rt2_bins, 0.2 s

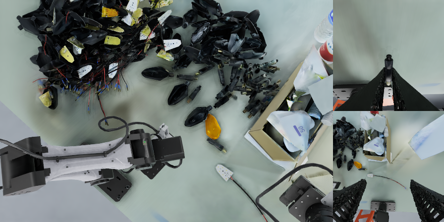R 274 -236 307, 46 3 -89, 2 -100 -2, 94. L 114 108 39, 1 -2 -100, -4 -100 2, 15. Camera 77 6 1052, 18 15 -97, 65 -76 0

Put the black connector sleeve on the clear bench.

0 128 128 128 128 128 128 0 128 127 125 128 128 128 255
